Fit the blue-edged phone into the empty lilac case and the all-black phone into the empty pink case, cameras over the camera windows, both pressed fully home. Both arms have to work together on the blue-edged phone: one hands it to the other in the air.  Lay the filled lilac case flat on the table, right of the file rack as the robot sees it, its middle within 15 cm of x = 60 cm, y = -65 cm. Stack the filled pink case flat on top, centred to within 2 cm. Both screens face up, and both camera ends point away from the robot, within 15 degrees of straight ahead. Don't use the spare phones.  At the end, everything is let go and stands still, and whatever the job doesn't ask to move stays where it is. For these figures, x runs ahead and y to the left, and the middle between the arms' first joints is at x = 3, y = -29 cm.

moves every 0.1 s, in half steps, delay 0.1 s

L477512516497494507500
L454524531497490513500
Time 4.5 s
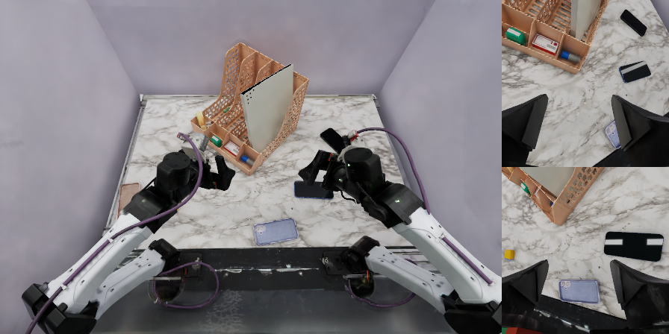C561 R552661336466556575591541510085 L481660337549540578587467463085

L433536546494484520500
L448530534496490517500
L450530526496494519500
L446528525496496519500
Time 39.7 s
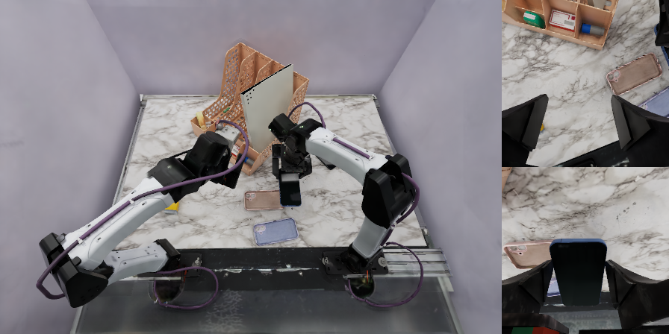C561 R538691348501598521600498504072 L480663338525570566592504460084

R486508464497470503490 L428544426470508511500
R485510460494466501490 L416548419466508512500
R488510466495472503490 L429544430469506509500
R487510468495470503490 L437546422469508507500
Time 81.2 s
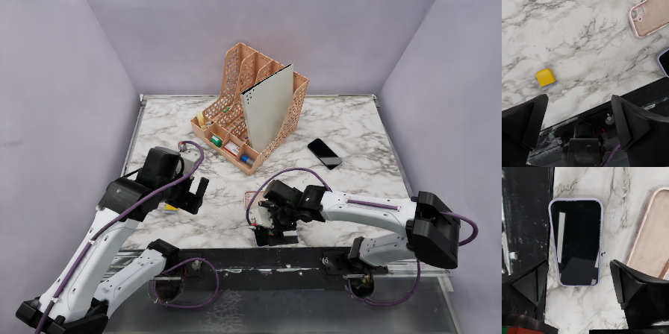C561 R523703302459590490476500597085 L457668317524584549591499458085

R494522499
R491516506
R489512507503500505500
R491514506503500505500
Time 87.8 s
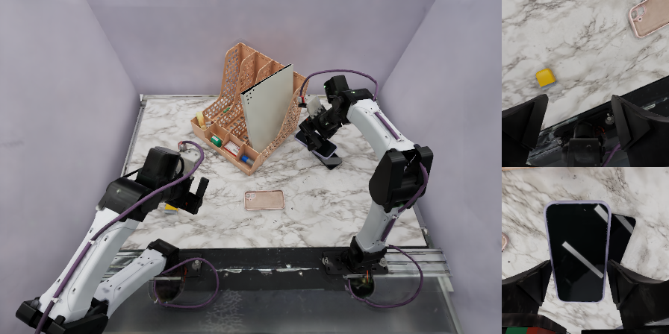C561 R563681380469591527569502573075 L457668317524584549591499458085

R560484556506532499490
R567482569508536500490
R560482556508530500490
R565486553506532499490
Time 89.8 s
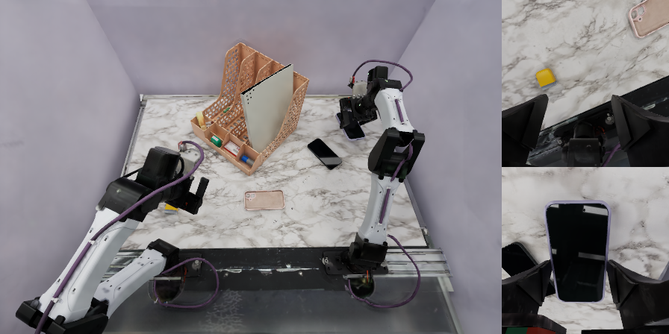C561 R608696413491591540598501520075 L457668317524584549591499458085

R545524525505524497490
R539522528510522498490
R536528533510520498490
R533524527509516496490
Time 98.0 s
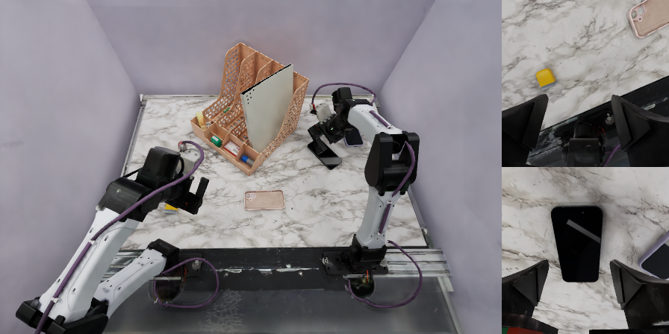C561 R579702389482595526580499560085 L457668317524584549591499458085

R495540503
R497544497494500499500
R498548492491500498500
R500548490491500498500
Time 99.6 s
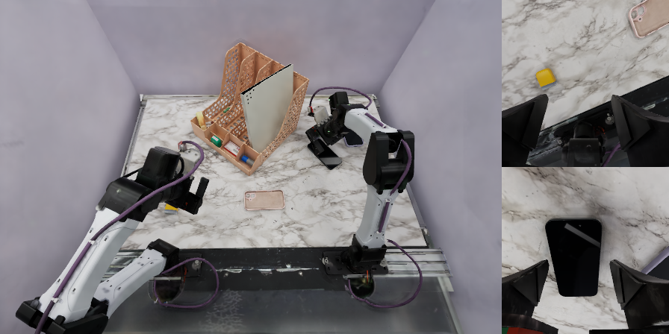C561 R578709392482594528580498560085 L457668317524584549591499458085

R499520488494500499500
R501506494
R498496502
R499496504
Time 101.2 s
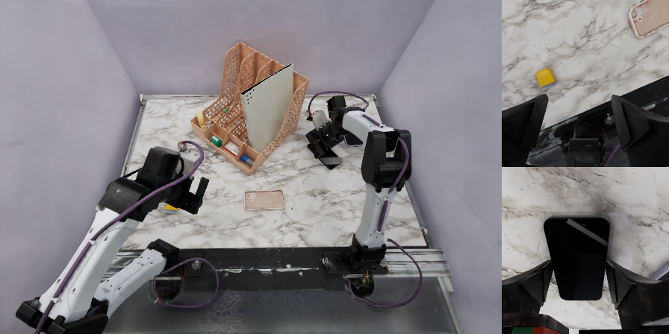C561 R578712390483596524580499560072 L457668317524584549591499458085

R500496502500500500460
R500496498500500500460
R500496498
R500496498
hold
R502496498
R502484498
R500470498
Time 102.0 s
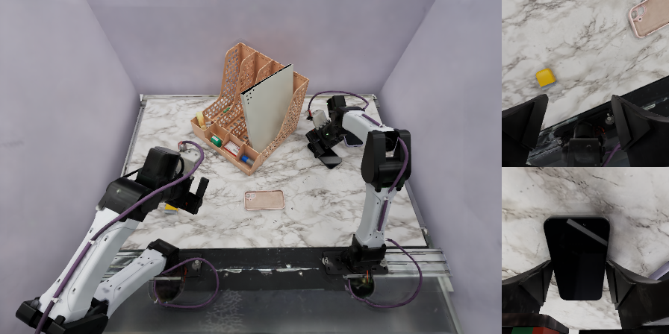C561 R578712390483596524580499560072 L457668317524584549591499458085

R485430489500494500490
R472394478502490500490
R453398457502482500490
R440410436502476500490
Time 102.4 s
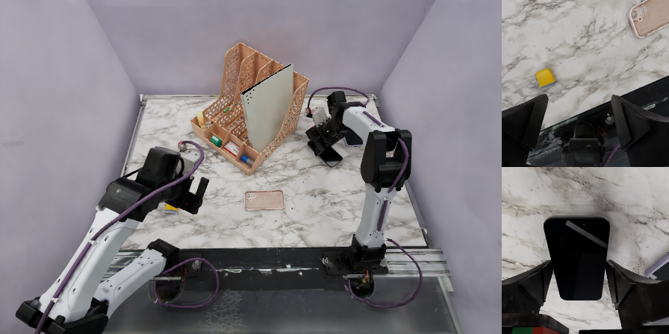C561 R576707389482596522579500561072 L457668317524584549591499458085

R436430424502472500490
R454460435500478500490
R460484425498476498490
R462494423498476498490
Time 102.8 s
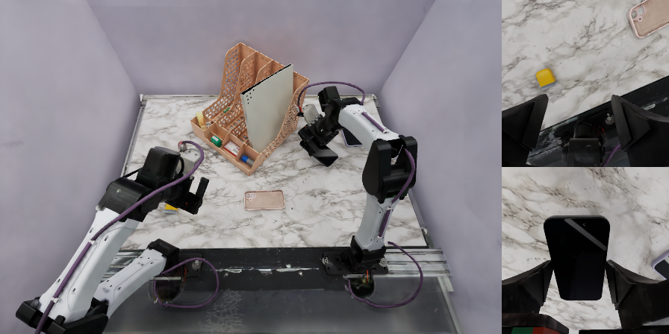C561 R566696382480595522571499570072 L457668317524584549591499458085

R456492414498472498490
R461482437504476501490
R458480440507472503490
R461488435504472501490
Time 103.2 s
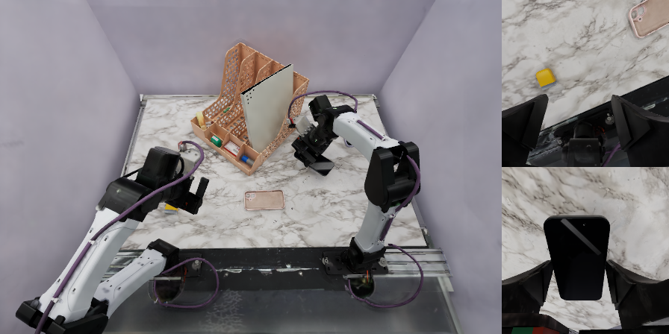C561 R559696370479596516562501578072 L457668317524584549591499458085

R456496424504468501490
R462498441504474501490
R456496440505470503490
R454496443507468503490
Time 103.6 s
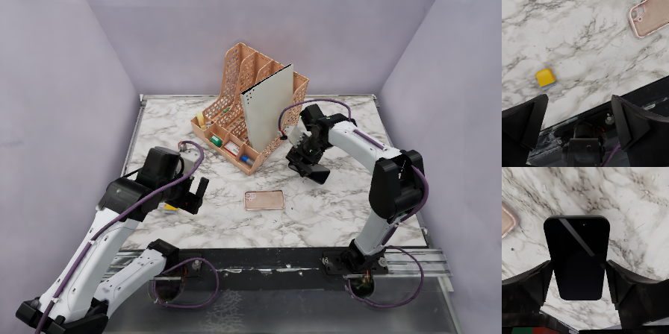C561 R553695360477597513551501586072 L457668317524584549591499458085

R452502435505466503490
R441502429504460501490
R434500435505458503490
R441500448505462503490
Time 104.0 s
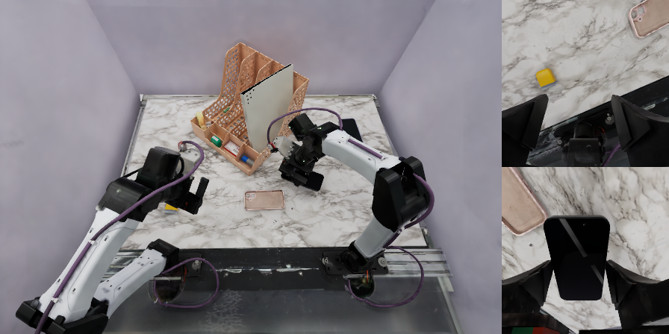C561 R544696350476597509536501593072 L457668317524584549591499458085

R441502448503462503490
R439502446503460503490
R443502449503462503490
R442504445502462502490
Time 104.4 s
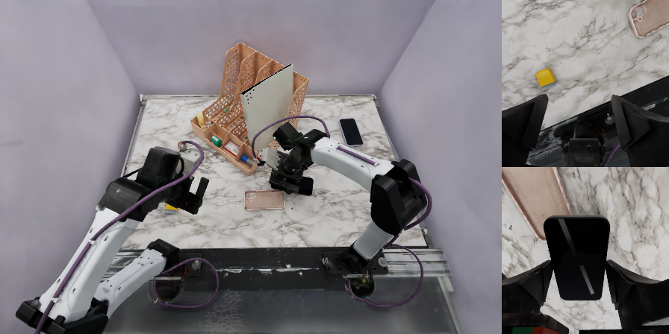C561 R534696342474597505518500598072 L457668317524584549591499458085

R448504450500464502490
R453504455500468502490
R461504464500472502490
R470510478500482502490
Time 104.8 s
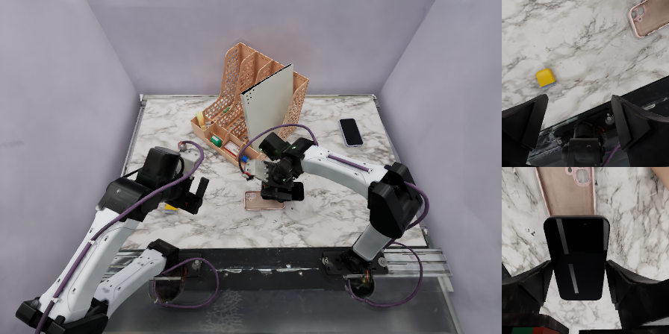C561 R526696334474596501501499600072 L457668317524584549591499458085

R477516491500490500490
R479522499
R478526503
R476522503
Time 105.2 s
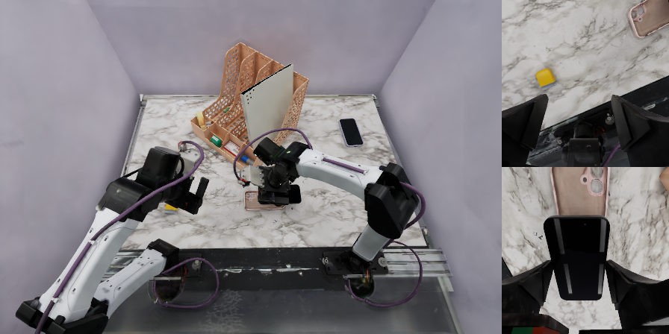C561 R523697332475597499495500600072 L457668317524584549591499458085

R479516505
R479514507
R481516506
R481520504
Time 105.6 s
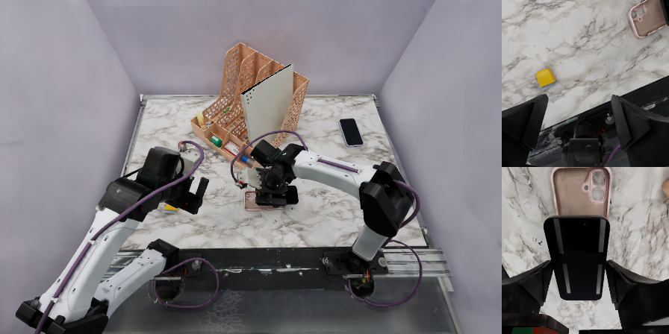C561 R521699332475597498494500600072 L457668317524584549591499458085

R481518504
R484514504
R489510505
R491508506
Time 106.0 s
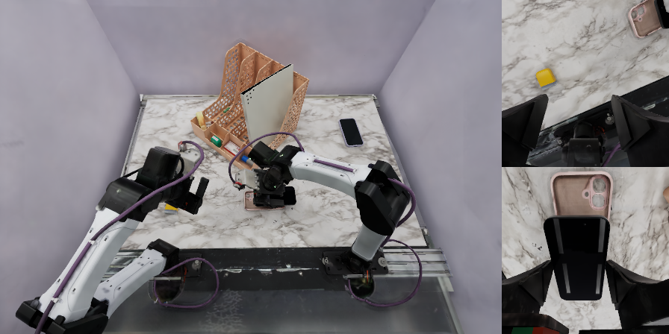C561 R520701331474597498494500600072 L457668317524584549591499458085

R493508506
R495508505
R495506503
R498506502
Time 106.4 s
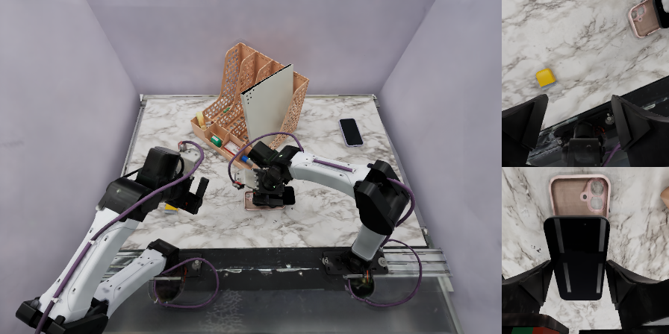C561 R519701332474596499494500600072 L457668317524584549591499458085

hold
R502504500
R504504499
R505504497
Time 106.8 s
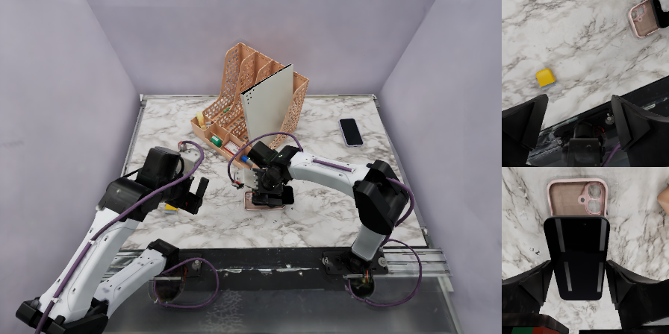C561 R518701333473596500495499600072 L457668317524584549591499458085

R503502497
R503502497
R503502497
R503502497
R503502497
R491510496498498500490
R479518497496498499490
R479518497
R471518500
R467504508
R462494513502500508490
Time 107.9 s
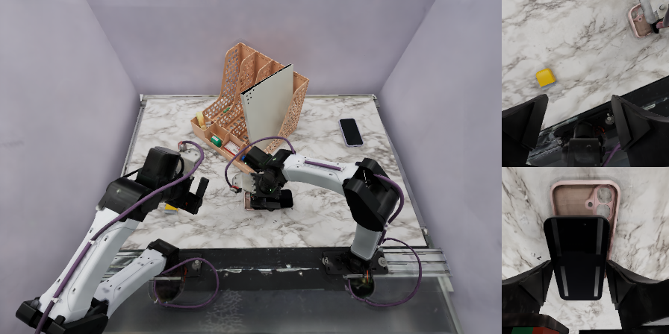C561 R517707330477597496493503600072 L457668317524584549591499458085

R462494513502498510490
R466496512502498508490
R469496509502500508490
R471496509502500508490
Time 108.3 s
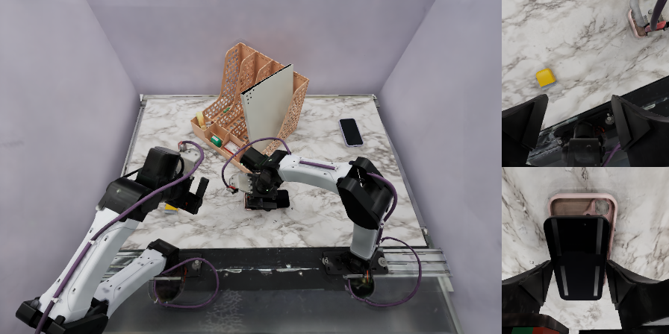C561 R515708331477597496493502600072 L457668317524584549591499458085

R471496509502500508490
R474494510502500508490
R476496510502500508490
R477494509502500508490
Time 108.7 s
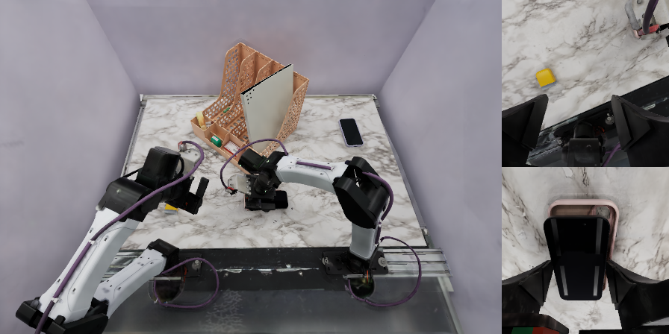C561 R514710331477597496493503600072 L457668317524584549591499458085

R477492509502500508490
R477492509502500508490
R477494509502500508490
R481494508502500508490
R485492506501500506490
R491492504
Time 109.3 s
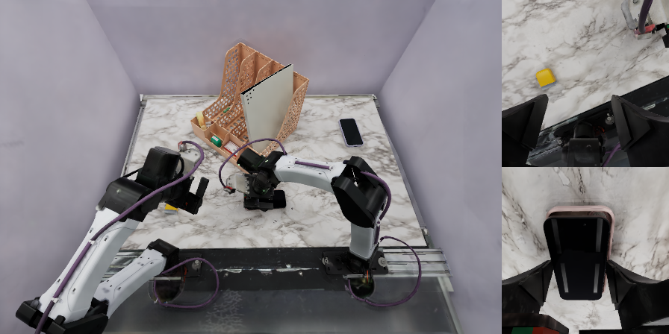C561 R512710332475597496493502600072 L457668317524584549591499458085

R496492501
R500496498
R505500495
R505500497
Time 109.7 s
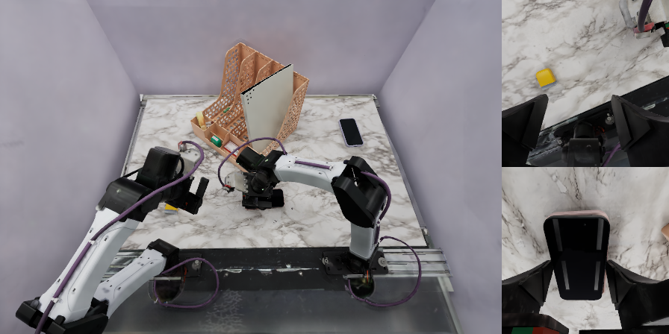C561 R510709332473596497493501600072 L457668317524584549591499458085

R505500497
R505500497
R505500497
R505500497
R505500497
R505500497
R505500497
R505492497
R503486497
R523472501500494500490
R538460506500490502490
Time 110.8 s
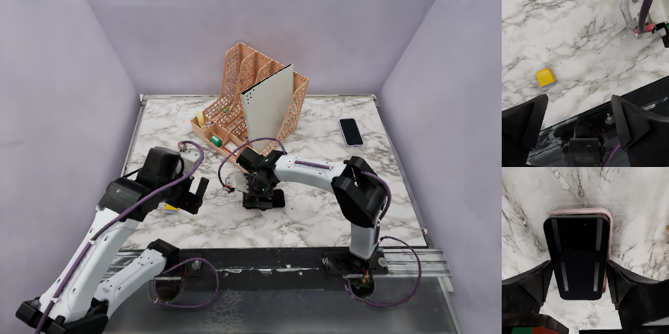C561 R511709332475597496493502600072 L457668317524584549591499458085

R537458508501490504490
R533462509503492503490
R513482505503494503490
R498502498
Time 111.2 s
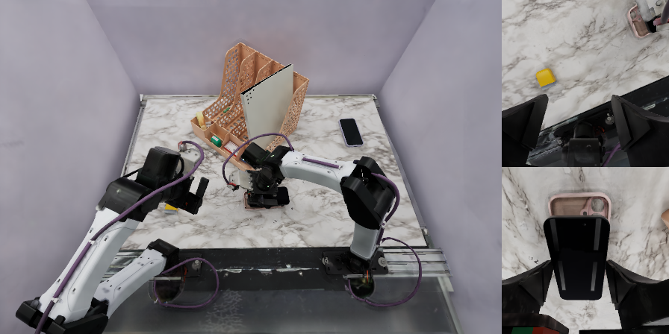C561 R514705333474596495490502599072 L457668317524584549591499458085

R495506497
R489510498
R485514499
R484516500
R480520502
R479520505
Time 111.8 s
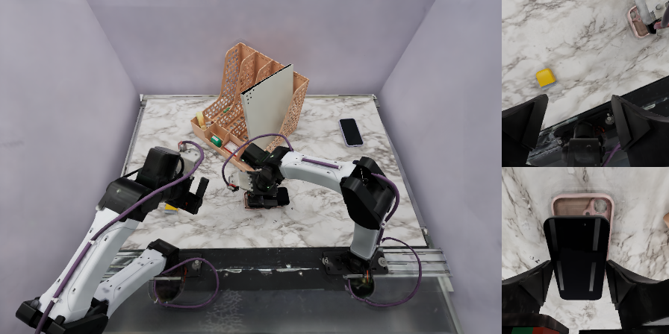C561 R514705332474596494489503599072 L457668317524584549591499458085

R479516509
R477512509
R480510511
R480510511
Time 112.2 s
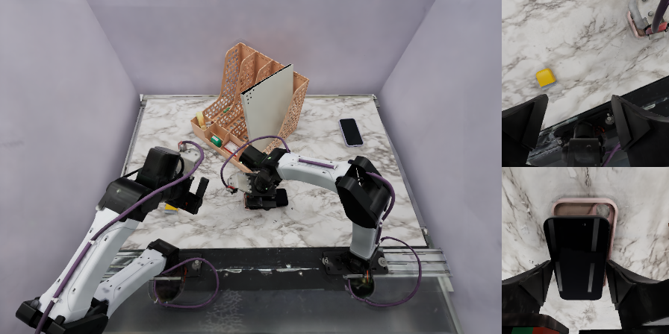C561 R513707331475597494488504599072 L457668317524584549591499458085

R482508510
R484506510
R484504510
R486504509
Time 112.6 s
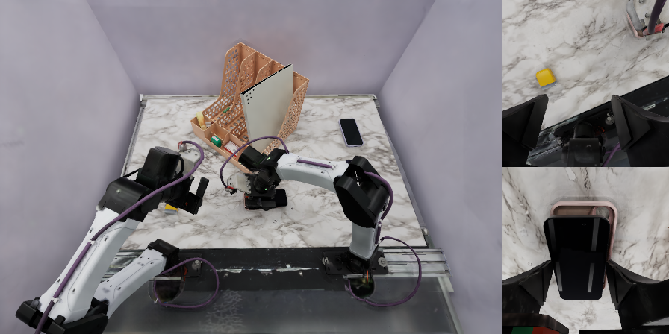C561 R513708331475597494488503599072 L457668317524584549591499458085

R487504507
R491502506
R495500503
hold
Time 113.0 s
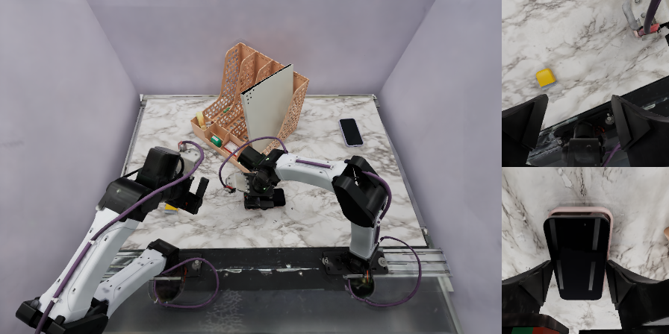C561 R511709332473596495488502599072 L457668317524584549591499458085

hold
hold
hold
R502500500500500498514
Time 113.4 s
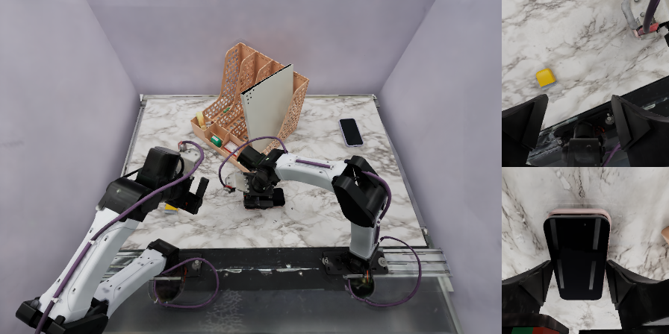C561 R511709333473596495488502599072 L457668317524584549591499458085

R502500500500500498514
R502500500500500498514
R505502497
R509496494
